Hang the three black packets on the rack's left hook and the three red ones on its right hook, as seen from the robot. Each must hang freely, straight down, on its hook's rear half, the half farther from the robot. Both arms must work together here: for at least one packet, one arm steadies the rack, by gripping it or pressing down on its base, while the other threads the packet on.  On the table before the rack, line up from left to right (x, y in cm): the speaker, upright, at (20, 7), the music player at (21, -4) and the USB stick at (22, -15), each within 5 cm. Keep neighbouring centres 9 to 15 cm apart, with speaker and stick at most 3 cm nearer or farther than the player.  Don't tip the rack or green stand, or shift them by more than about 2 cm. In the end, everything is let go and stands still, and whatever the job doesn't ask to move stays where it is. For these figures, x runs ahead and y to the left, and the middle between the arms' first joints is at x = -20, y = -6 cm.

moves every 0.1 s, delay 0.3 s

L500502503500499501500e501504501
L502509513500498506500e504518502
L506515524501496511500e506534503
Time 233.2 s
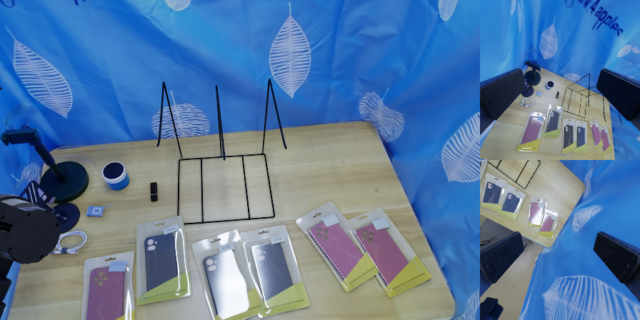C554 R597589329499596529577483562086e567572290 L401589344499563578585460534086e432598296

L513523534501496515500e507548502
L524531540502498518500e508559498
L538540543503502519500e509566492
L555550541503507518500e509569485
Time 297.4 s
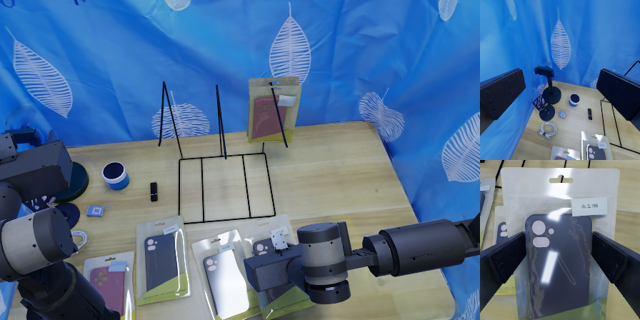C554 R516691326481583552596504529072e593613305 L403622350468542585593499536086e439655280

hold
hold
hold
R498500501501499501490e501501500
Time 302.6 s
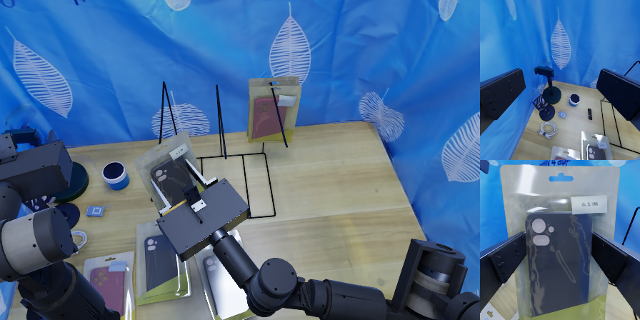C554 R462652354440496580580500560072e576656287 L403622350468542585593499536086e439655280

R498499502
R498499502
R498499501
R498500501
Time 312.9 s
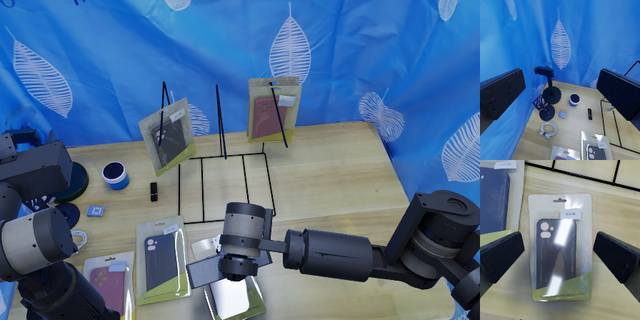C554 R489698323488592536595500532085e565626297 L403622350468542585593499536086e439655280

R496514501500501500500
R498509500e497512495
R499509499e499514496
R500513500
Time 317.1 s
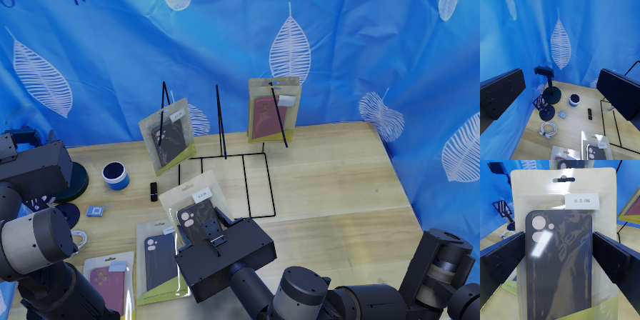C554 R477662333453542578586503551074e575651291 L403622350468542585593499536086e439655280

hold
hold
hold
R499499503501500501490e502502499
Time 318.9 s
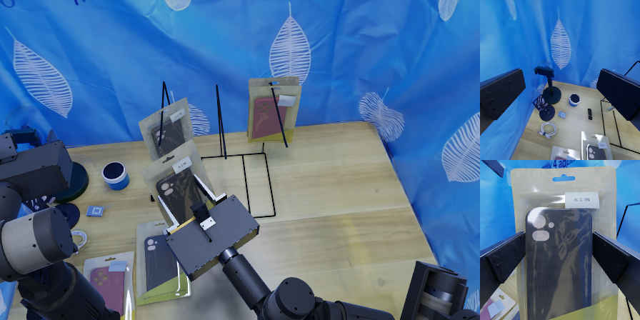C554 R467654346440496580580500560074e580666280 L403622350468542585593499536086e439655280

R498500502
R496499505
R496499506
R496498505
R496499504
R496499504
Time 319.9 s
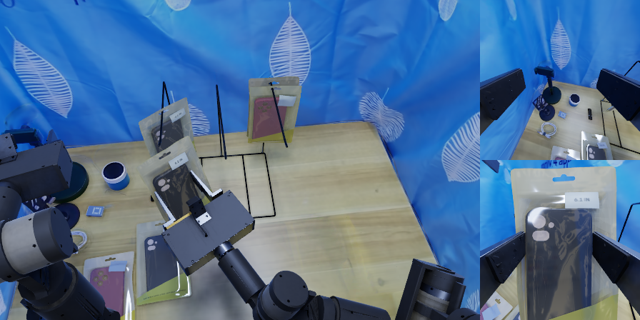C554 R464654349440497580580499560074e578665281 L403622350468542585593499536086e439655280

R498499502
R498499502
R498499502
R498499502
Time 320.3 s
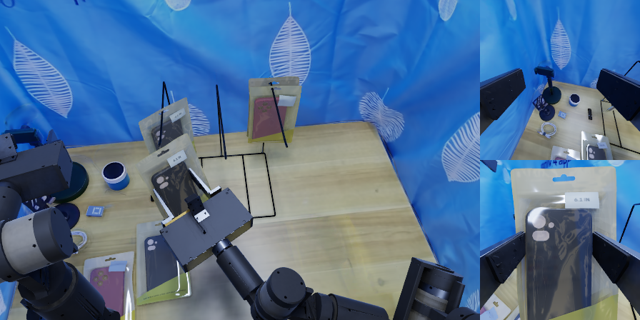C554 R464654350440496580580499560074e577664281 L403622350468542585593499536086e439655280

R498499502
R499499502
R499499502
R498500502
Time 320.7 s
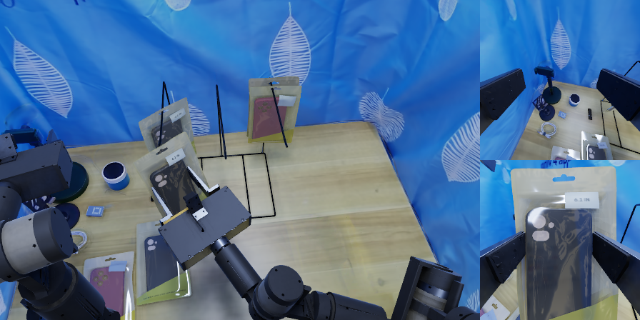C554 R463654351440496580580499560074e576663281 L403622350468542585593499536086e439655280

R498500502
R499499502
R499499502
R498499502
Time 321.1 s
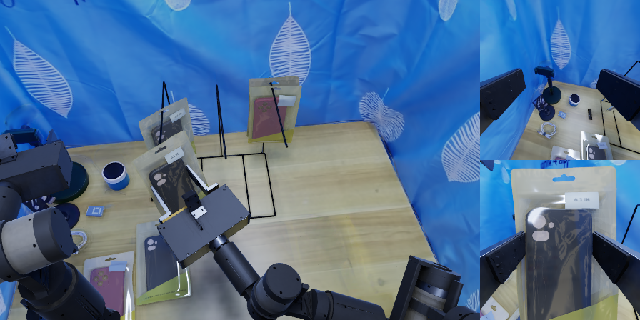C554 R462654351440497580580499560074e575663281 L403622350468542585593499536086e439655280

hold
hold
hold
hold
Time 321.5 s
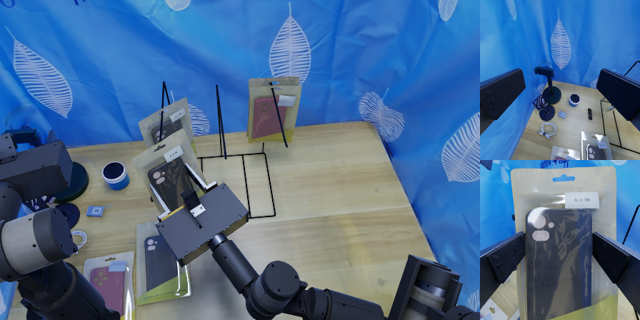C554 R462654352440496580580499560074e575663282 L403622350468542585593499536086e439655280

R500501502
R499501504
R498501504
R499501504
R500501504
R500502503
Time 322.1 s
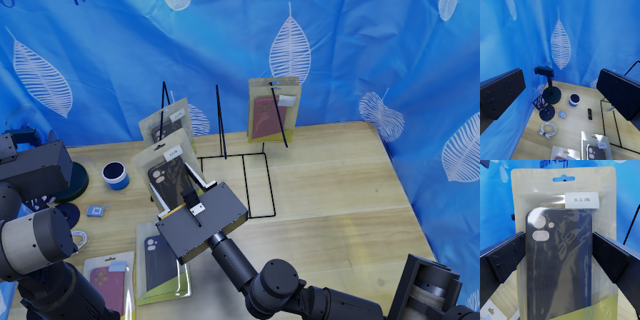C554 R461654353440497580580499560074e574662282 L403622350468542585593499536086e439655280

R500502503
R500502502
R500501502
R500501502
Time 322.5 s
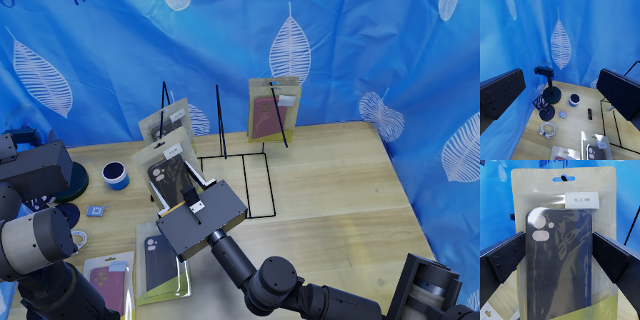C554 R461655355440497580580499560074e574662282 L403622350468542585593499536086e439655280

R500501502
R500501502
R501501502
R501501502
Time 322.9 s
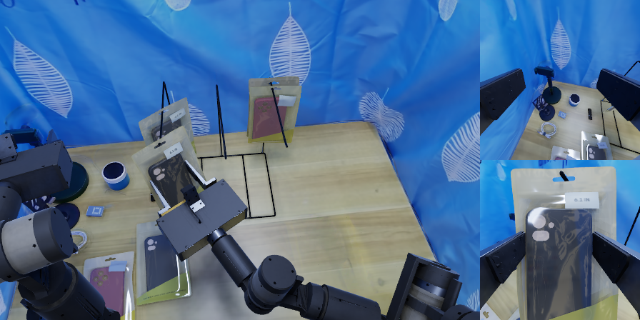C554 R461655355440497580580499560074e574662282 L403622350468542585593499536086e439655280

R500500503
R500500503
R500501502
R500501502
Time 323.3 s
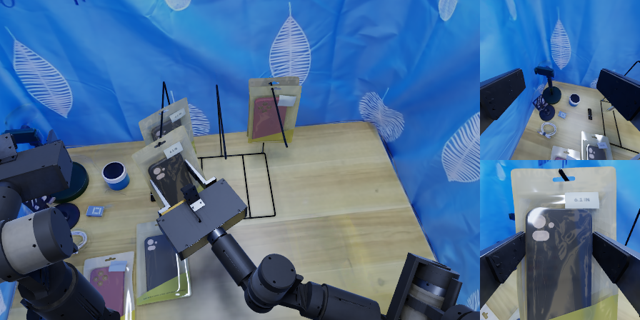C554 R461655356440497580580499560074e574662282 L403622350468542585593499536086e439655280

R501501502
hold
hold
hold
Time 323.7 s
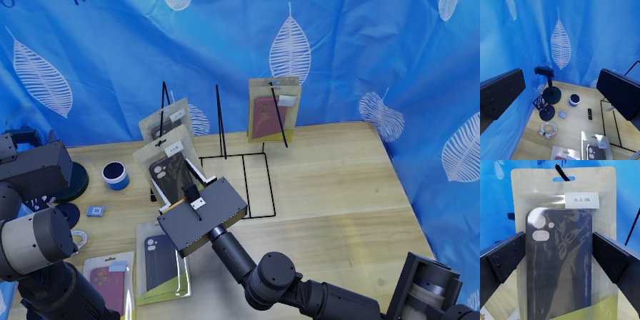C554 R461656357440497580580499560074e574662282 L403622350468542585593499536086e439655280

hold
R500501505
R500502510501500501490
R500502512
R500502513502500500490
R500501514
R499501514501500501490
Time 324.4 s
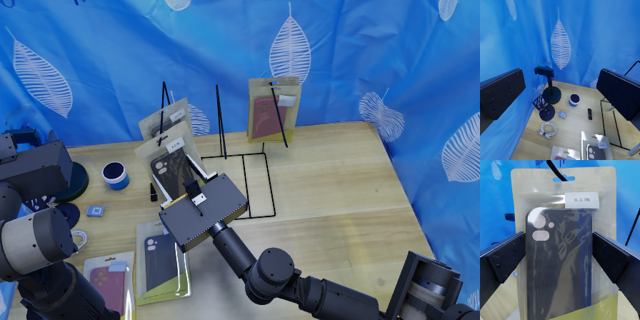C554 R461656360440495580580499560074e573661282 L403622350468542585593499536086e439655280

R499501514
R499501514502500501490
R500501512
R499501512
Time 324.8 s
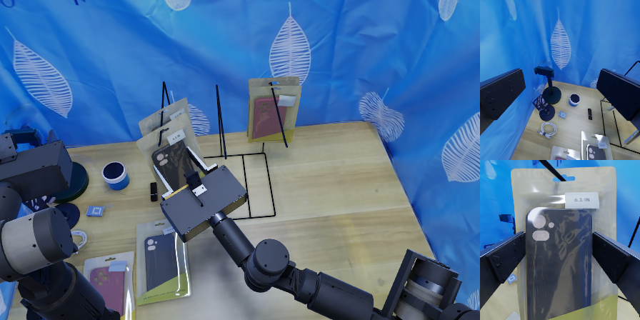C554 R461656366440493580580499560074e571660282 L403622350468542585593499536086e439655280

R498500513501500501490
R499500514
R498501512502500500490
R499501511
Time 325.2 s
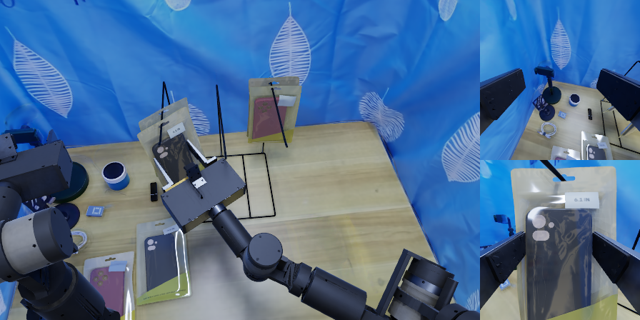C554 R461657372440491580580499560074e568659282 L403622350468542585593499536086e439655280

R498500510
R499500509501500501490
R499500508
R499500505
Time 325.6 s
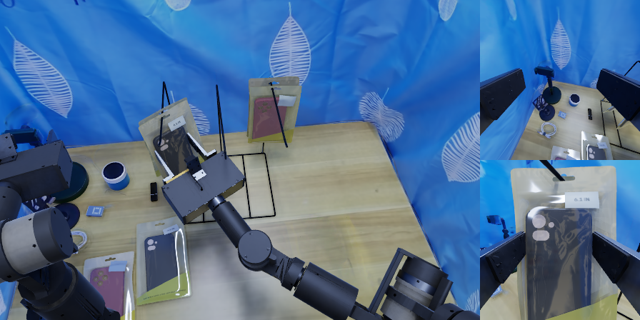C554 R460657377440489579580499560074e564657282 L403622350468542585593499536086e439655280

R499499502501500500514
R500500501501500500512
R500500500501500499505
hold
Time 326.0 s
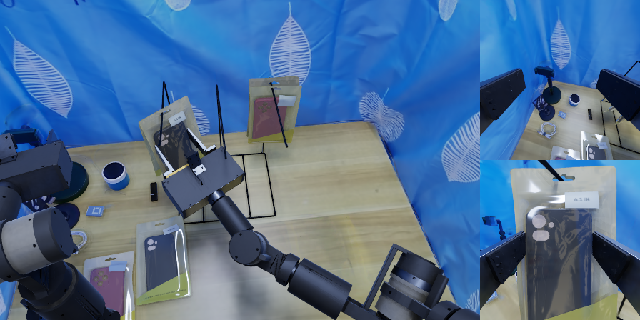C554 R460657380440488579580500560077e561654282 L403622350468542585593499536086e439655280

hold
hold
R502500498
R503500496
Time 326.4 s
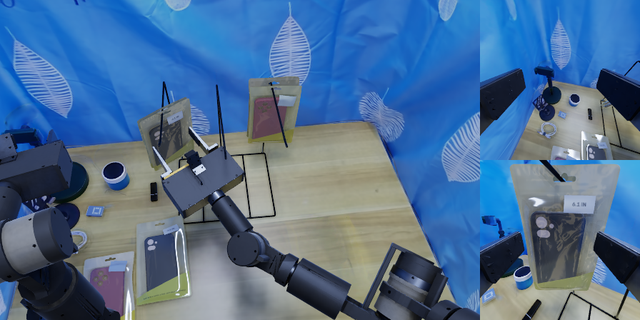C554 R460657380440487579580499560085e561654283 L403622350468542585593499536086e439655280

R504501495
R504501496
R503501496e508502503
R503501497e508501504
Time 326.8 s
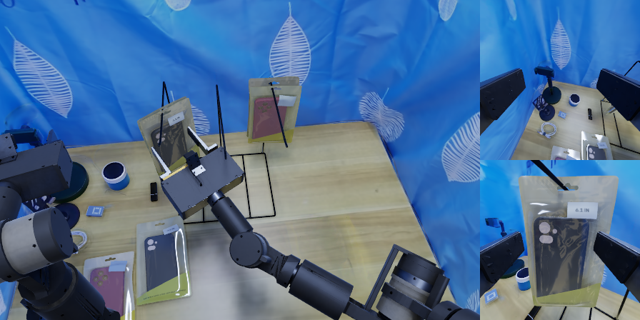C554 R460656378440486579580498560085e563655282 L403622350468542585593499536086e439655280

R503500497
R505496495
R506494492
R506496493
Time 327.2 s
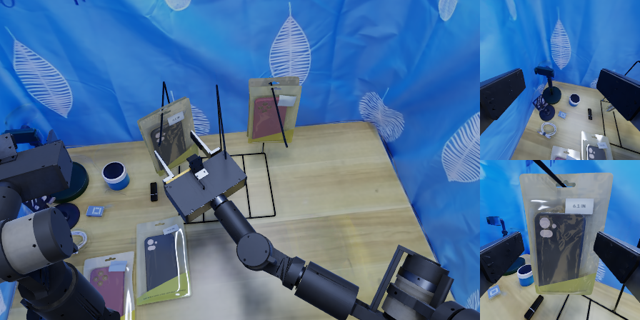C554 R461657377440487579580499560085e566657283 L403622350468542585593499536086e439655280

R503499497
hold
hold
hold
